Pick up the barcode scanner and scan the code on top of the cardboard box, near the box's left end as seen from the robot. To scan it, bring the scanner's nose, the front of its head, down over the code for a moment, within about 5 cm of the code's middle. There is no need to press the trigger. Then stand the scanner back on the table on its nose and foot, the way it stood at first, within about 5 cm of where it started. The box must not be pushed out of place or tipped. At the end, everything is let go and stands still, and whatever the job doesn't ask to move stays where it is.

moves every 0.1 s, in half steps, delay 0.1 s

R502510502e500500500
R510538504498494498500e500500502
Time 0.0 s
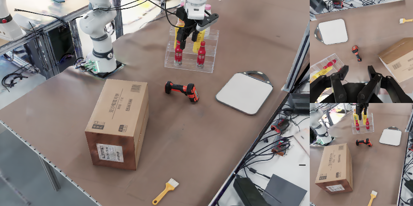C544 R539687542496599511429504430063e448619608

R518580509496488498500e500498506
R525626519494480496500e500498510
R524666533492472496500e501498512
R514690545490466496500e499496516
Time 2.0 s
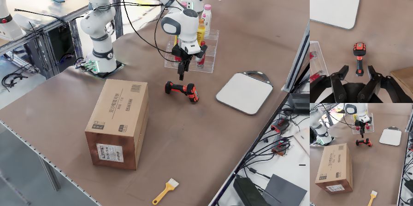C544 R539747562500600500461500408063e449618612

hold
hold
hold
hold
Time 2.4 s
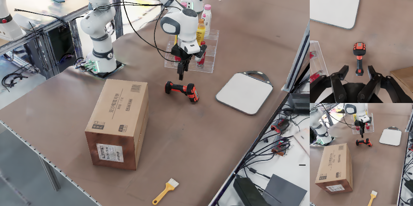C544 R539747562500600500461499408063e449618612

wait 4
R502528498
R500556498
R500584498
R498600498
R498598500
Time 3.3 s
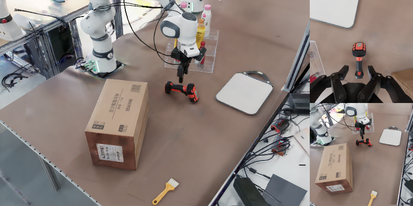C544 R539755562500600499461499408063e452620610

R500574500
R502558498
R504546498
R504540498
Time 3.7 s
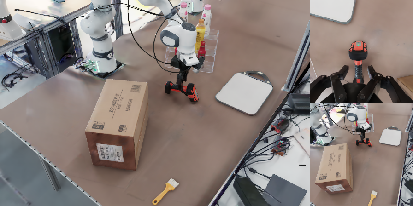C544 R539766562499600499461499408063e458624608

R502536500
R502532500
R502524500
R502522500
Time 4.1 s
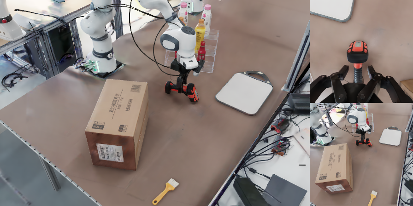C544 R539770562499600499461499408063e461625606

R502520500
R502522500
R502524500
R502520500
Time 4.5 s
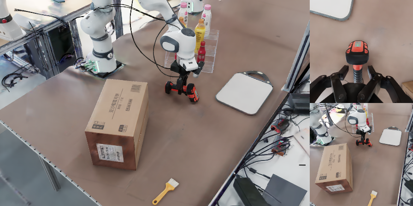C544 R539772562499600499461499408063e462626606

R502516500
R502510500
R502506500
R502504500
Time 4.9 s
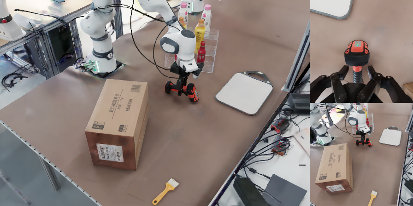C544 R539774562499600499461499408063e463627605

R502504500
R502504500
R502504500
hold
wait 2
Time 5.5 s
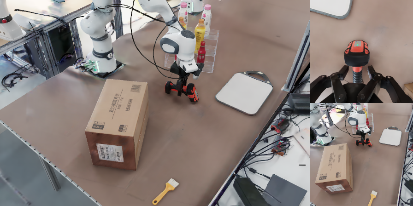C544 R539775562499600499461499408063e463627605

hold
hold
hold
hold
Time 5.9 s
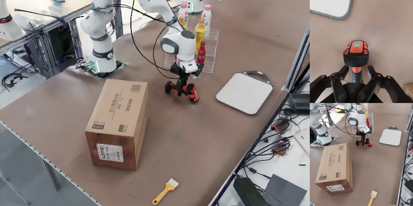C544 R539774562499600499461499408063e463627605

hold
hold
R500500502502500500460
R500500502502500500460
R500500500500500500460
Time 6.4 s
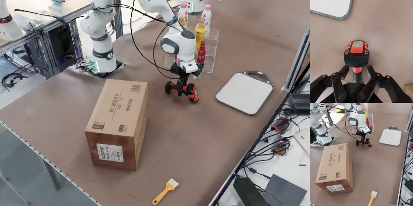C544 R539775562500600500461500408054e463627605

R500500500500500500460
R500500502500500500460
R500498502500500500461
R498500500500500500467
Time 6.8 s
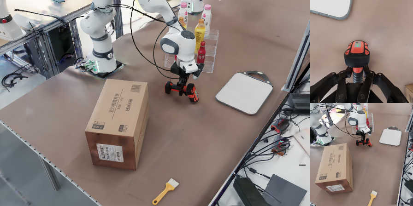C544 R539775562500600500461500408033e463627605

R498500500500500500467
R498498500500500500467
R498498500
R498500500
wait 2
R498480500
R496460498
R490426494
R482394493
R467360485
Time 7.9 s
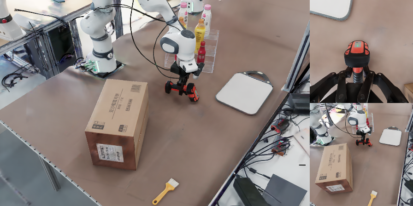C544 R539771561500600500461500408033e460625606

R453338480
R435332473
R443374483
R433380483
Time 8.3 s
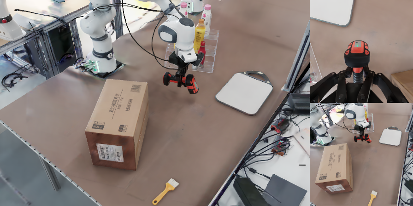C544 R534750557500600501460501408033e449619610

R423384481
R413374474
R404364464
R398358461
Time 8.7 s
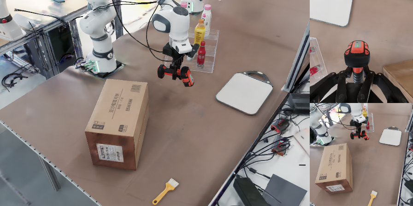C544 R526735552500600502460502408033e437615615

R394360459
R392364457
R398372457
R402380456
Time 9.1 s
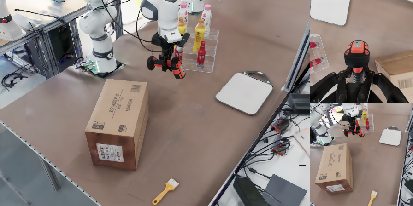C544 R512717546501600502461502408033e425613620

R416398462
R428414465
R451442478496500504490
R469462485496500504490
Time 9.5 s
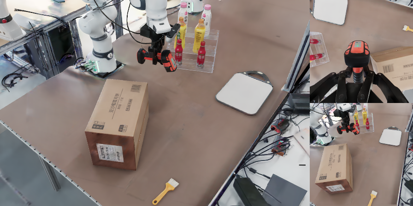C544 R502705541502600502461502408033e418612624

R482478491496500504490
R486484493496500504490
R486484493496500504490
R486484493496500504490
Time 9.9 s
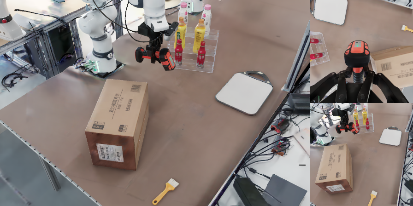C544 R501704541502600502461502408033e417612625

R488484495
R492486496
R496490500
R500496502
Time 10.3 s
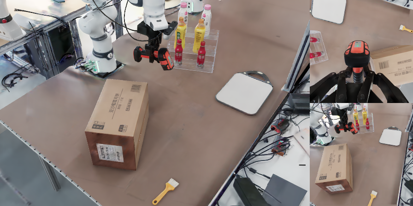C544 R499702540500600500461500408033e417612625

R502500504
R504502502
R502502502
hold
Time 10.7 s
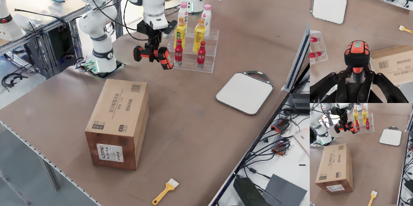C544 R500702540500600500461500408033e416612625

hold
hold
hold
R477498487
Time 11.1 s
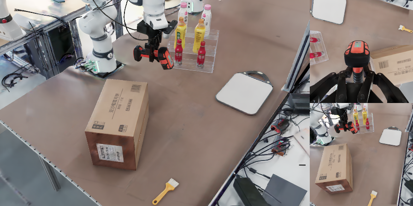C544 R500702540500600500461500408033e416612625

R455494472
R432490461
R418486454
R418486456
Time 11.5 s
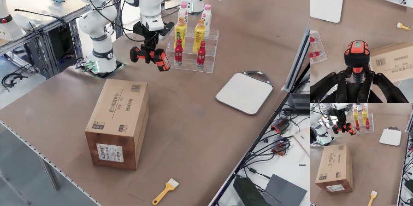C544 R492701535499600500458500409033e415613625

R416488456500494498490
R416492458500494500490
R416496458500492500490
R416502458500492498490
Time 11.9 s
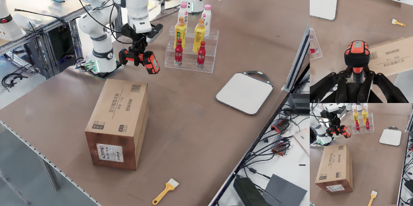C544 R480700528499600500458500409033e412613625

R418508458500492498490
R422512461500494498490
R445510472498494498490
R459518478498492498490
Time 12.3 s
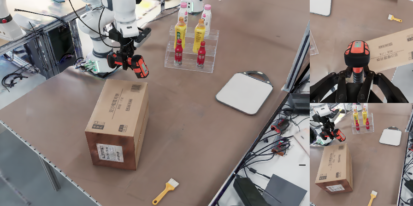C544 R467701522499600501457500410033e411613625

R469524481498492498490
R473528481498492496490
R477530477496492496490
R481526477496492496490
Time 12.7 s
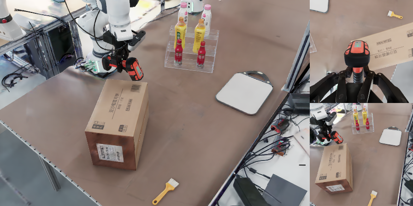C544 R463704521499600502458501409033e410613625

R489526478494494496490
R493526480494494498490
R497526482496494498490
R497528482496494498490
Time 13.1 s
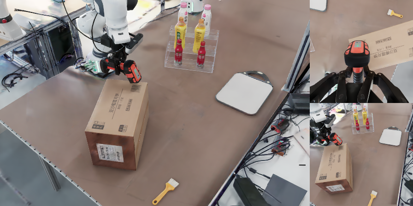C544 R461706520499600502458501409033e410613625

R497526482496494498490
R497520482496494496490
R497514482496494496490
R499510484496494496490
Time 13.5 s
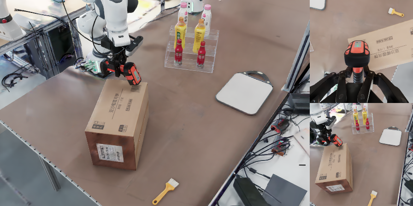C544 R461708520498600502458501409033e410613624

R499508484496494496490
R501508484496494496490
R501508484496494496490
R499508488496494498490
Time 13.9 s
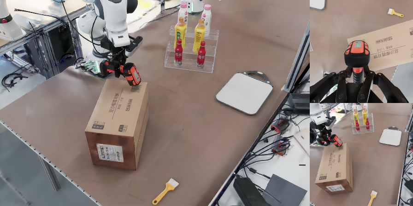C544 R461709518499600501459500409033e411613624

R502506494
R504502500
R506500502
R504498502
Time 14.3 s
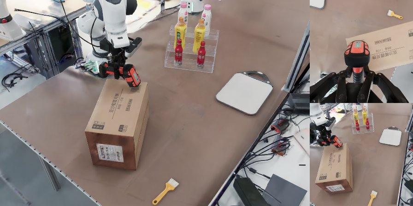C544 R460710518499600500461499408033e411613624

hold
hold
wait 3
R519486511
R537474520
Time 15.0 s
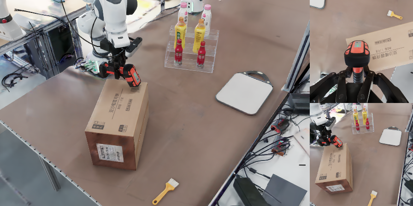C544 R461710518499600499461499408033e411613624

R560468533
R574462545
R568464547
R570470553504506500490
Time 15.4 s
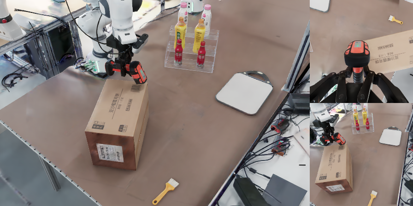C544 R471707521500600498463498407033e412613625

R573476557504506500490
R577480561504506502490
R556484547504506502490
R556488547504506504490
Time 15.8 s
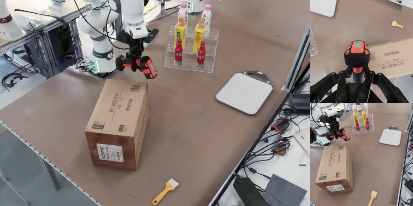C544 R482705528501600498464499407033e413613626

R560492549504508504490
R570496553504508504490
R556496544504506504490
R560504541504506504490
